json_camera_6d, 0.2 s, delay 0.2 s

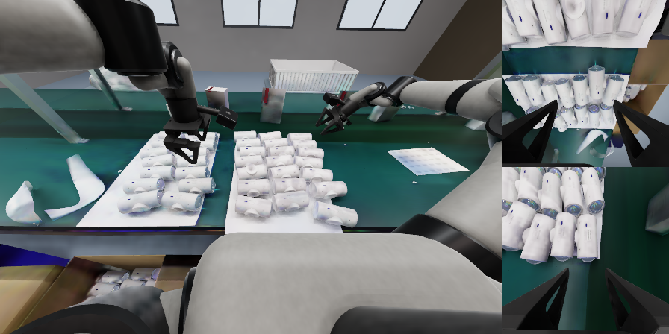R 296 -163 592, -61 53 59, -8 -78 63, 58. L -141 -50 372, -3 67 74, -1 74 -67, 89. Base. Camera 390, 2 -69 -72
{"right": {"position": [0.296, -0.163, 0.592], "rotation": [-0.787, -0.340, -0.515, -0.075, -0.776, 0.626], "gripper": 0.058}, "left": {"position": [-0.141, -0.050, 0.372], "rotation": [0.999, 0.029, 0.016, -0.010, 0.743, -0.669], "gripper": 0.089}, "base": [0.000, 0.000, 0.000]}

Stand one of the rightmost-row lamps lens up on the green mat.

{"right": {"position": [0.293, -0.172, 0.593], "rotation": [-0.794, -0.320, -0.517, -0.087, -0.782, 0.618], "gripper": 0.058}, "left": {"position": [-0.141, -0.050, 0.372], "rotation": [0.999, 0.030, 0.017, -0.011, 0.743, -0.669], "gripper": 0.089}, "base": [0.000, 0.000, 0.000]}
